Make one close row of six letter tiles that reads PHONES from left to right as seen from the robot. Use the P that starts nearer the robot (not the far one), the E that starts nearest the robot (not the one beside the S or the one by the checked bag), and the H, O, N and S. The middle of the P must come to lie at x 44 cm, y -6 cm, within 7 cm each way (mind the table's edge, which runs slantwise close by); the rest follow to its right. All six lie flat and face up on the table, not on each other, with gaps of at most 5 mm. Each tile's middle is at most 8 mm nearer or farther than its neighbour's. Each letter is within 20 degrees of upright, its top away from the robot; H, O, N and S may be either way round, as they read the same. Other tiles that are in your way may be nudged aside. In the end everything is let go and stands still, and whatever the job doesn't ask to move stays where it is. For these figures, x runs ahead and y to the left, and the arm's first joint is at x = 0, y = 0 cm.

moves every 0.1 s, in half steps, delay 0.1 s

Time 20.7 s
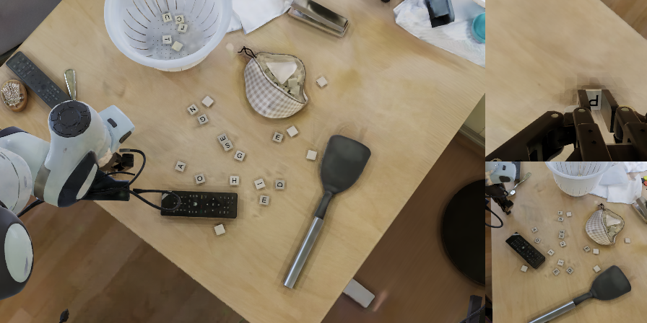C575 R433854340500600500400500501017e416698274

R501498497499500498514
R502498499500500500514
R502496499500500500507
R502488499
R504480498
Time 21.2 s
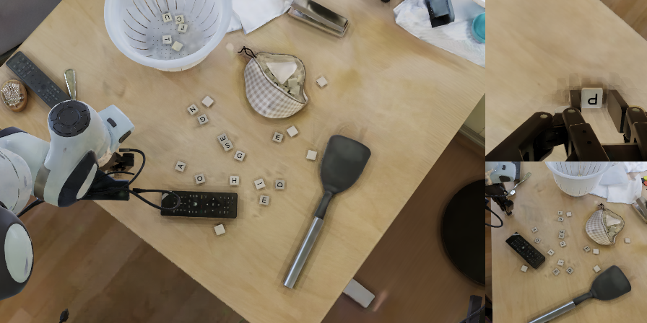C575 R433854340500600499400500501032e416698273

R504470498
R501460497
R506456495500506500500
R512454492500512500500
R549456488501536497500
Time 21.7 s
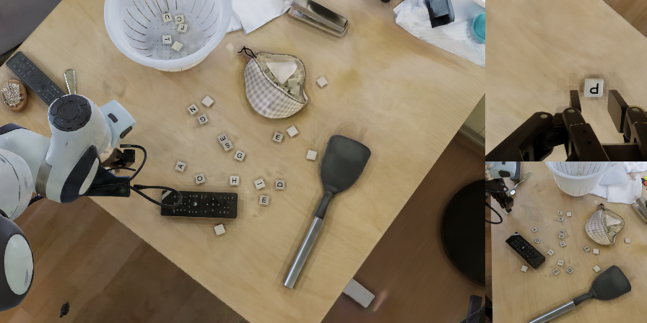C575 R435848341500600499400500503032e418695270

R582462486501558497500
R622474482499582498500
R648486481500600500500
R662494483500610500500
R668500487503616501500
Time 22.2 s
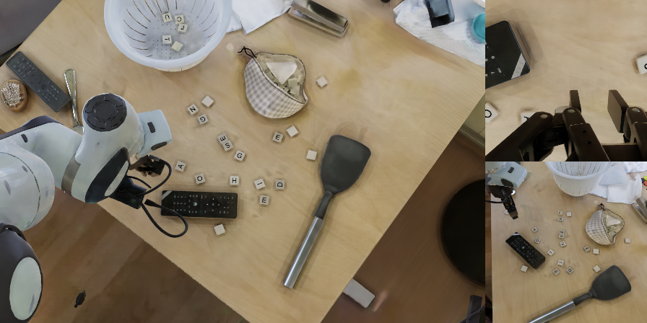C575 R454843338500600499411501546031e422692267

R670504495502618499500
R672510503501620497500
R661514508498610496500
R647520512498598496500
R620534516498578496500
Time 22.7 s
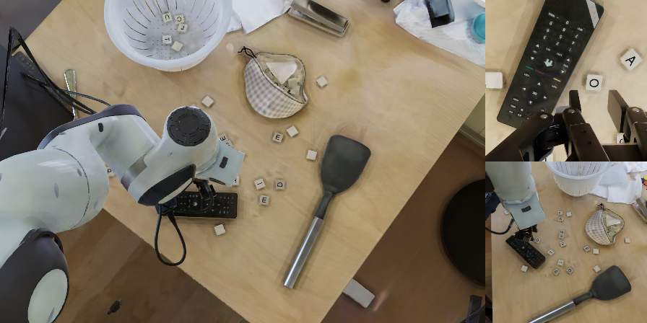C575 R488841332498600500472500596031e430695272

R597548518498562496500
R567556519498542496500
R545560521498528496500
R525560521498516496500
R516554524498508496500
